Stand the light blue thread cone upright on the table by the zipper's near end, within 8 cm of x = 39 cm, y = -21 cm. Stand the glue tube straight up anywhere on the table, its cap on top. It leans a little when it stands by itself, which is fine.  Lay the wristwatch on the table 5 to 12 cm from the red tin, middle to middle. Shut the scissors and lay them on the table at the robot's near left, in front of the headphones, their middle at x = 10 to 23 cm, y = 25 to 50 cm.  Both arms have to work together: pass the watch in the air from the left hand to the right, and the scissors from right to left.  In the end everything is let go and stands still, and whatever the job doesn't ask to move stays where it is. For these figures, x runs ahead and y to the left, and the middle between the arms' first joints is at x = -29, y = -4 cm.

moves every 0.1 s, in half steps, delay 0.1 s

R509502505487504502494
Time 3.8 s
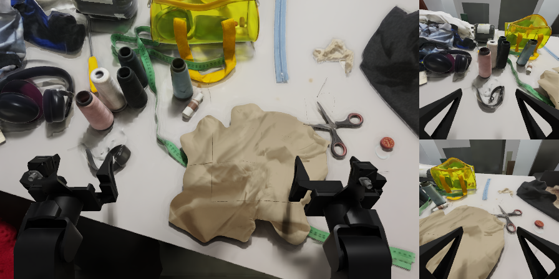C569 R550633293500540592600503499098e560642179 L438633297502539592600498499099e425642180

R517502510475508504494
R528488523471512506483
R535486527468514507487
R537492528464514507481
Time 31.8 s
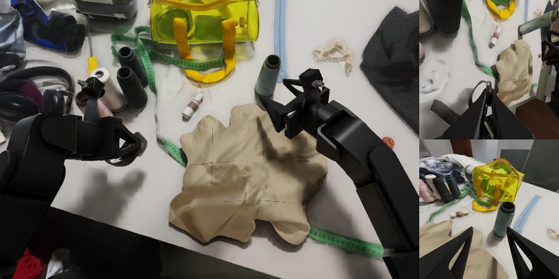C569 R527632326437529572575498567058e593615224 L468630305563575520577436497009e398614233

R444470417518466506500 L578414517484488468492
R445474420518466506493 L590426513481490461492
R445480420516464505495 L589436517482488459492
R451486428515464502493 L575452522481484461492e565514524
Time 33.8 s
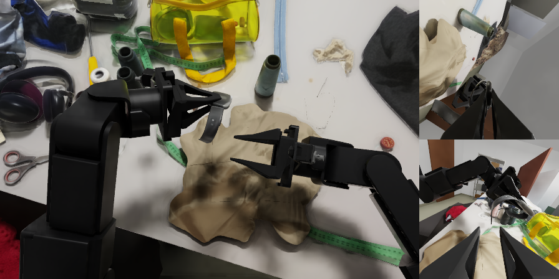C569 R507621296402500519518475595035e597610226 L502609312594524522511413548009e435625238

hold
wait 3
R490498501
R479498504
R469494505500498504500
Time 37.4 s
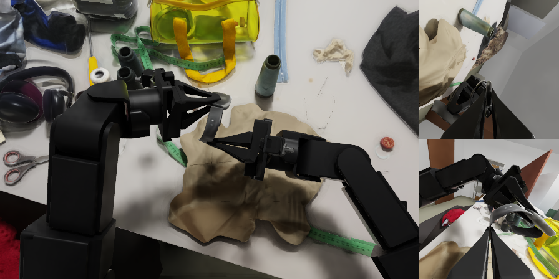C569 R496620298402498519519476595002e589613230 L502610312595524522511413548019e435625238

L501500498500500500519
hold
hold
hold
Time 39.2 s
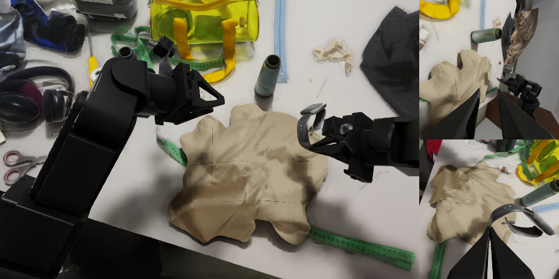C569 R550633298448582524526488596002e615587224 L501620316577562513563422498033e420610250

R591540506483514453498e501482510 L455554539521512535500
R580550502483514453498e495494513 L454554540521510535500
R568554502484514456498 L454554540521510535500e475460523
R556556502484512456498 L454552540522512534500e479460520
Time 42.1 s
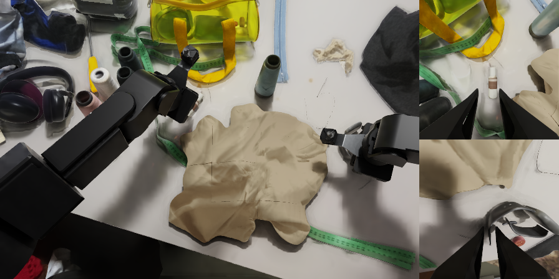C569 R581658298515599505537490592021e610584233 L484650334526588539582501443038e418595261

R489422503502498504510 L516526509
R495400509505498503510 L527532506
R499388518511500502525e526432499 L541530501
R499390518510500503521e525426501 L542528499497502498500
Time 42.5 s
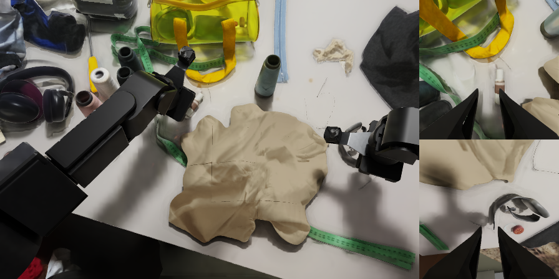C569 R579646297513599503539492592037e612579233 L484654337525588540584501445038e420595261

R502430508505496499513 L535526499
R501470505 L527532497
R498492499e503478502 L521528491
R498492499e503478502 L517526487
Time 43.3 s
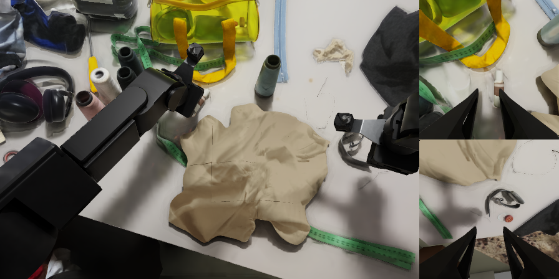C569 R579638297514599505537490592049e615571234 L487654340526587542584501445038e425594263

R500492504 L512526484495500501493
L512526484
L506526485
L506526485
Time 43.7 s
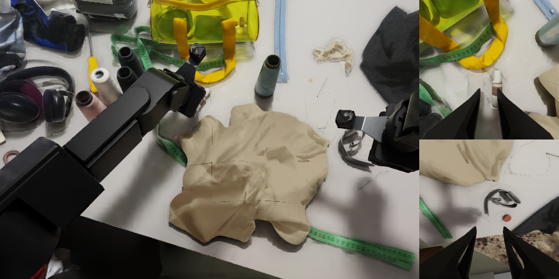C569 R579637298514599505537490592049e615570234 L488654340527587541584501445030e425594263

L506526485
L506526485495500501479
L506524485495500501479
L502526485496500502489
L498524487
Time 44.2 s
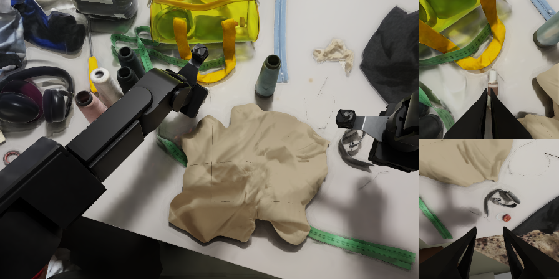C569 R579637298514599506537490592049e615570234 L489655340526587541583501445007e426594263

L499524486
L499522486
L499524486
L499524486
L499524486
L500524484
L499522486
L502522485
L500524484
L502522485
L502522485
L502522485
L500524484
L502522485
L502522485
L501510487
L503496488
L504486489496502500512
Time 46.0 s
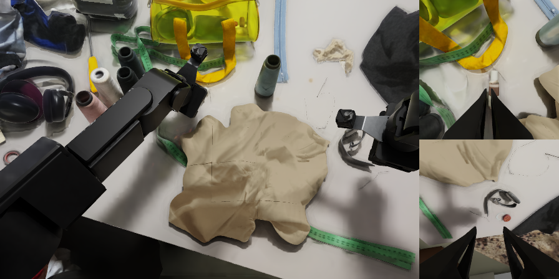C569 R579637298514599506537490592049e615570234 L488655339524588540584501446010e426595263

L511476493499504497512
L514466499503504495521
L515458502503506495515
L511458504505504496519
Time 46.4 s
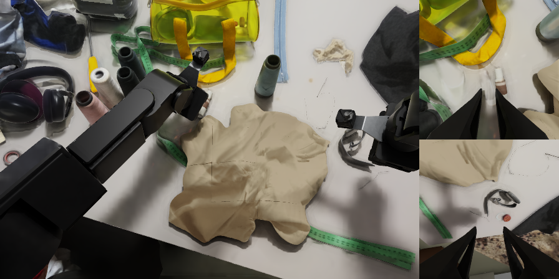C569 R579637298514599506537490592049e615570234 L489655337524590537583501444034e426595263

L509460505506502494511
L508464507506502494506
L508468507505502496500
L505470507505502496500
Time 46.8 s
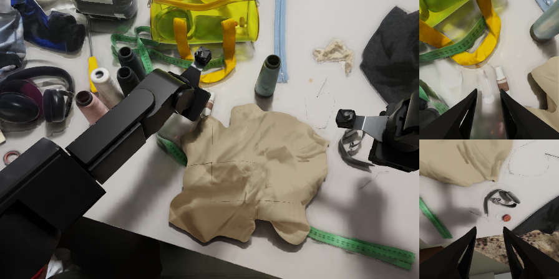C569 R579637298514599506537490592049e615570234 L489654336524590537583501444042e425595263

L507470508505502496500
L506470510505502496500
L506470510505502496500
L504472509505500496500
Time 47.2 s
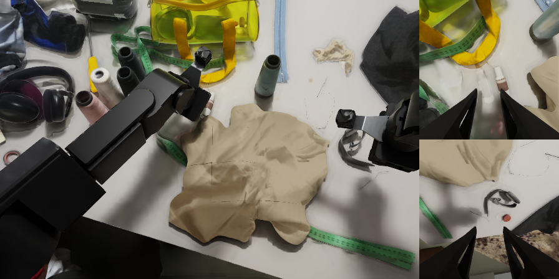C569 R579637298514599506537490592049e615570234 L490653337525589538582501443042e425594263

L502480508
L501492503
L501496503
L499496502
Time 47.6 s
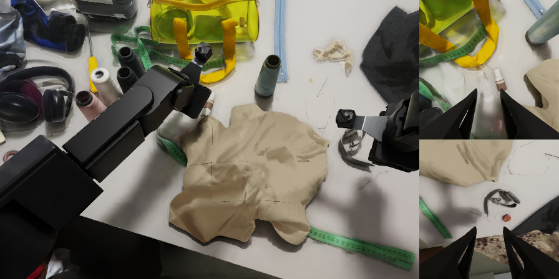C569 R579637298514599506537490592049e615570234 L490651337526588539582501443042e425594263

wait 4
L508502498495492501500
L517502494490482506500
L535502492487476506500
L558500487485476505500
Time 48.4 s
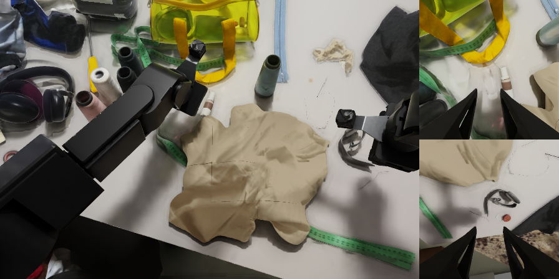C569 R579637298514599506537490592049e615570234 L488651337518591536589501455042e428593264

L559502486484476504500
L543504490484474507500
L523506497492484507500
L514506499
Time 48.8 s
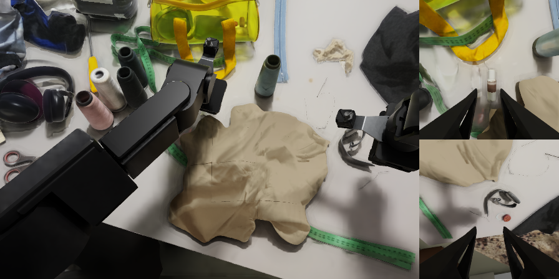C569 R579637298514599506537490592049e615570234 L496650335510595530595499470042e437593265

L507506500
L505508499
L505506499
L508506498
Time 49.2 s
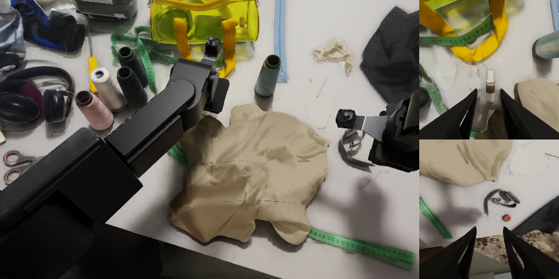C569 R579637298514599506537490592049e615570234 L495651335509595530595500470042e439592266

L511504497
L509502496
L504502498
hold
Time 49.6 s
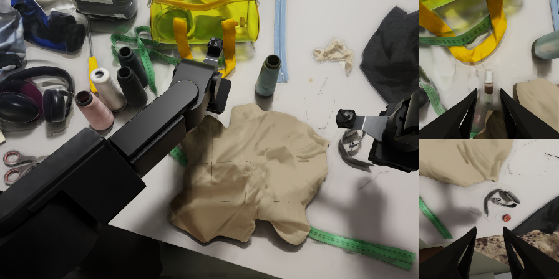C569 R579637298514599506537490592049e615570234 L497651335509595530595500470042e440592266

hold
L502512501
L502522504
L501530505
L501532505
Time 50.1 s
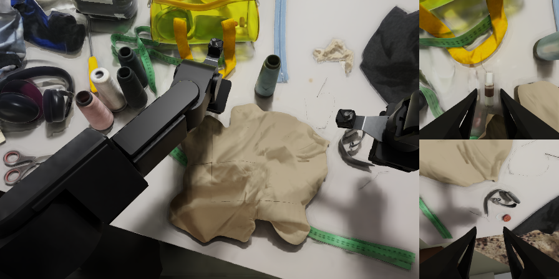C569 R579637298514599506537490592049e615570234 L497654337509595531595501469042e442592266

L501530505
L501528503
L501518498
L501510498
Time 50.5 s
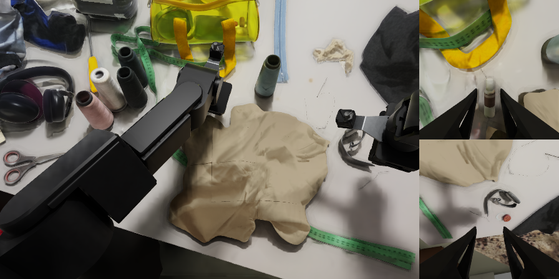C569 R579637298514599506537490592049e615570234 L497658338508595531595502470042e445592266

L501504498
L502504497
L505502496
L505500496499500497492
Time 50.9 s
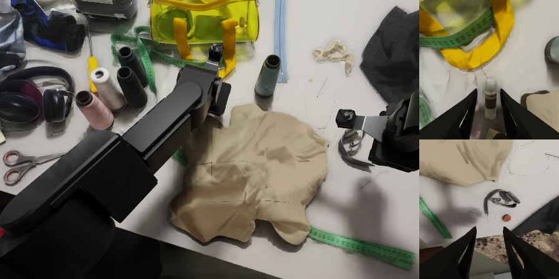C569 R579637298514599506537490592049e615570234 L497658338508595530595502470042e445592266

L504500498499502497492
L503500499499502497495
hold
hold
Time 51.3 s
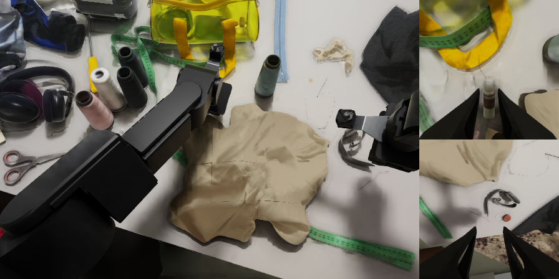C569 R579637298514599506537490592049e615570234 L497658338509595530595501469034e445592266

hold
L498502499500500500476
L497502501500500500476
L497502501500500500487
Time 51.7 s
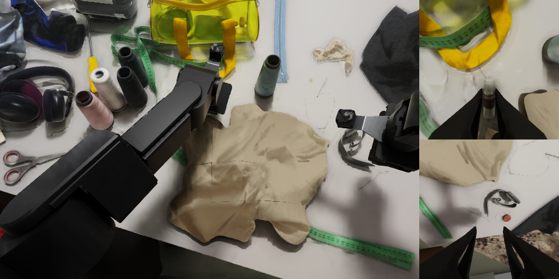C569 R579637298514599506537490592049e615570234 L497658338509595530595501469016e445592266

L498502499500500500494
L498502499500500500494
L499502497500500500494
L501502498500500500504
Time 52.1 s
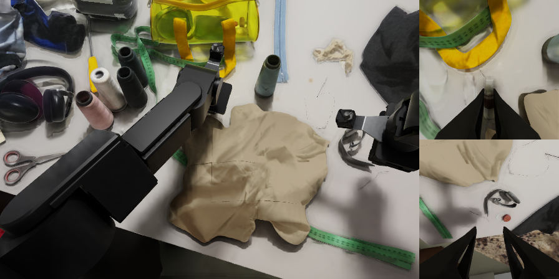C569 R579637298514599506537490592049e615570234 L498658337509595530595501469016e445592266

L501500498500500500490
hold
L501500498500500500504
hold
hold
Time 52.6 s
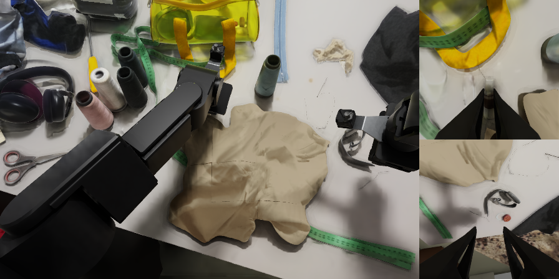C569 R579637298514599506537490592049e615570234 L498658337509595530595500469015e445593266

hold
L497500501500500500490
L490476501500508500490
L482454503499518502504
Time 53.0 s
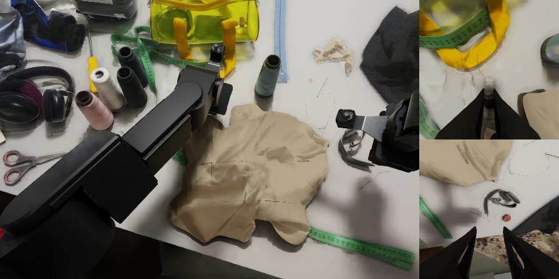C569 R579637298514599506537490592049e615570234 L498657336511595528594500465015e441592266

L461432503502524501500
L445422499504526500500
L435426485507532500500
L431442467507534500500
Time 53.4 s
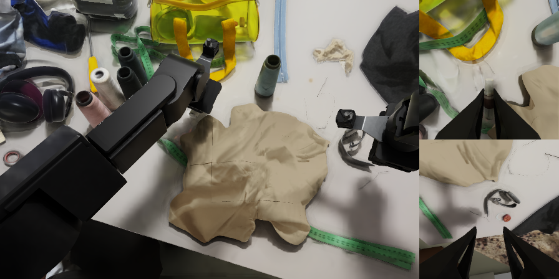C569 R579637298514599506537490592049e615570234 L489647333516596525587499450015e428591265

L427470451504534500500
L423490442503534499490
L419512432501534503490
L415516430501532503504
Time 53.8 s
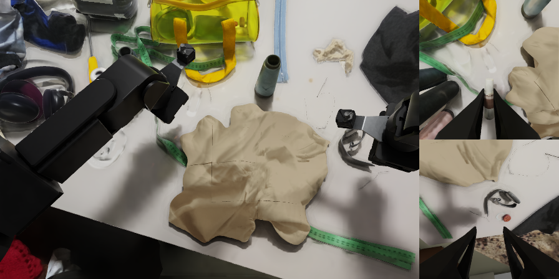C569 R579637298514599506537490592049e615570234 L475643323521595523572500431015e408589259

L421510436500532500500
L424510440499530502500
L434520450501524503500
L443528455501518503500
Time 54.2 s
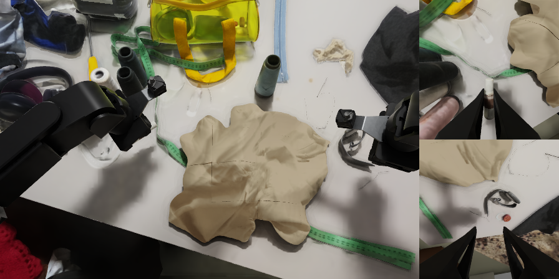C569 R579637298514599506537490592049e615570234 L461645312526595519556501417015e393589251

L455538465498512503490
L464542475499506502490
L473542487501502503504
L473544491
